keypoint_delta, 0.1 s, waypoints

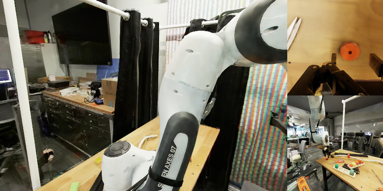R -73 565 316, 0 100 0, -54 0 -84, 55. Camera 606, 0 25 97, 100 1 0

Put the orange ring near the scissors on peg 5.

R499502500502499504497499496
